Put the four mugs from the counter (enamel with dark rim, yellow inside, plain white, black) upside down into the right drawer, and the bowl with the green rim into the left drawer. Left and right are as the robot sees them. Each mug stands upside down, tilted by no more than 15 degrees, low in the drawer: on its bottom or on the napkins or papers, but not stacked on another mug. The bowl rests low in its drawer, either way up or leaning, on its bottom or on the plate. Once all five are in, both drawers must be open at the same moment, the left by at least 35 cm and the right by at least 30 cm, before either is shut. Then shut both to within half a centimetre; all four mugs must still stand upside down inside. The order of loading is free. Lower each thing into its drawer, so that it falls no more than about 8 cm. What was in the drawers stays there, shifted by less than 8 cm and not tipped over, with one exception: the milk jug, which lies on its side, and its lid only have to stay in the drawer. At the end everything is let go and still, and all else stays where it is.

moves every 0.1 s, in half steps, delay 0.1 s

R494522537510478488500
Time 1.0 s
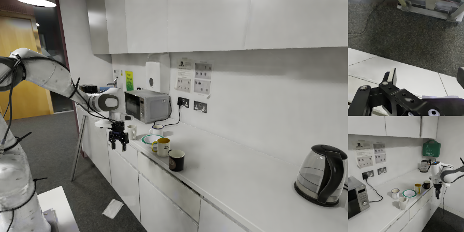C518 R424622463503597475418517555088e354511391

R487542573519458477500
R479562600523438464500
R470572610522430458500
R470570606517430455500
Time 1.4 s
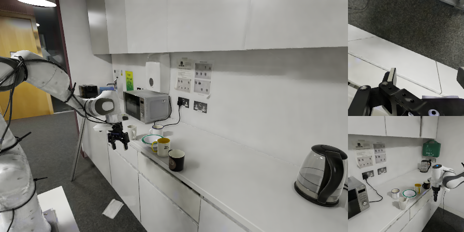C518 R423627474518597486411523540088e354511393

R473566603515436455500
R478558594512444460500
R481554588511452464500
R484550581507456467500
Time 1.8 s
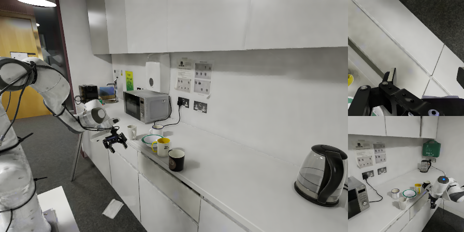C518 R419637489543590502410542511088e356512398

R488548581507460467500
R490548591504460463500
R489548603504460459500
R488556617500456449500
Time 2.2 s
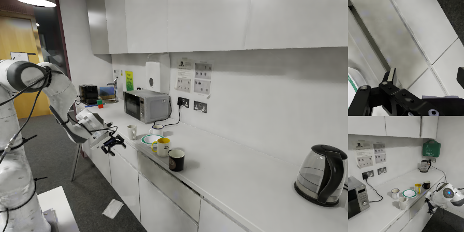C518 R416644499557580515420559492088e362515406

R484562630497454440500
R486566636497458440500
R488570635497462442500
R508570620497474456500
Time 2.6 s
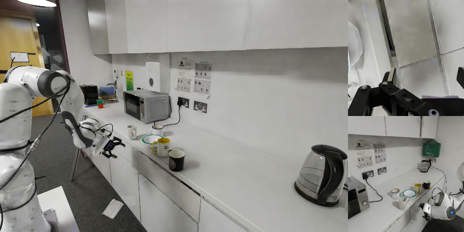C518 R413652514573562529444578473088e369522420

R525570608499482466500
R546568590501490480500
R560564578502496488500
R551544555503500493500
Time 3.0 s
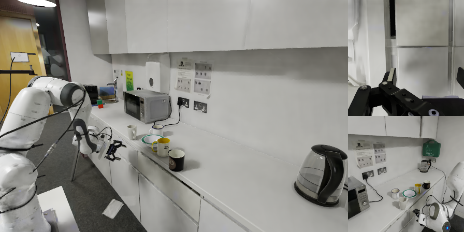C518 R415662527579550535461585466088e375533435

R534524539
R516506526
R507494519
R506490513501498496500
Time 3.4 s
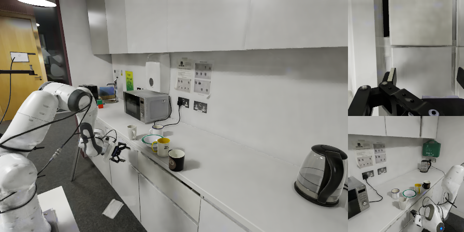C518 R420667532579550535460585467088e378539439

R506490511501498496500
R505492509
R503496506
hold
